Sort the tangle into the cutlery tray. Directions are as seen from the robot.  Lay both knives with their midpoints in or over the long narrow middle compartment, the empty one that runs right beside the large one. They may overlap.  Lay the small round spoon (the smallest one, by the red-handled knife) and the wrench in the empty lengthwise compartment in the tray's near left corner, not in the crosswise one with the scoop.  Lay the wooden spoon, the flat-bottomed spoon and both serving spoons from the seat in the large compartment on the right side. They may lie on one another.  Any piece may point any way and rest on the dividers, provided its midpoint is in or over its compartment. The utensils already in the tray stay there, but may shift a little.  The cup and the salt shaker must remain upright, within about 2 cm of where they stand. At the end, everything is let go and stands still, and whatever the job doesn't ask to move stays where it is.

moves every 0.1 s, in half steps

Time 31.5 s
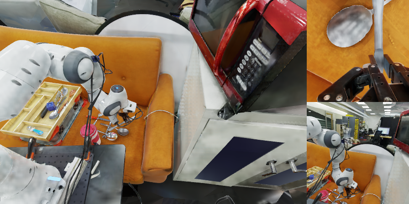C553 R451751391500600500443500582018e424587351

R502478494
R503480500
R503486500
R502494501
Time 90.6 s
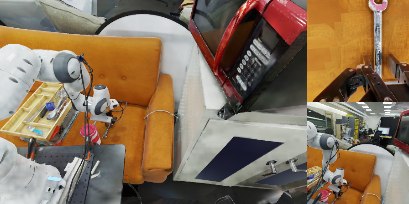C553 R419762388497598482402500519034e408594355

R498516506
R498516506
R498516506
R500500500
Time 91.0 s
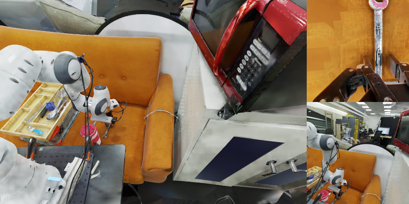C553 R419762388497598482402500519034e408595354

hold
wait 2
R500500500500500500467
R500500500500500500467
R498498499500500500468
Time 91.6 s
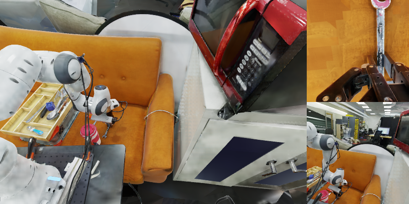C553 R420762389497598482402501519017e408595354

R494498498500500500478
R491498498499500502488
R491498498499500502490
R491498498499500502490
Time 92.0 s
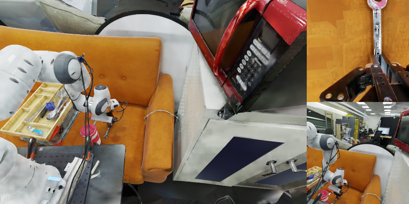C553 R420762389497598482402501519011e408595354

R491498498499500502490
R494498498
R494498498
R494498498
R497498497
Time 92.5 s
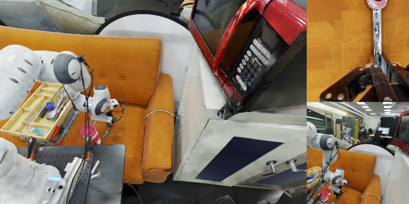C553 R419762389497598482402500519011e408595355

R503486500
R512474502500502500490
R519430505
R529388508
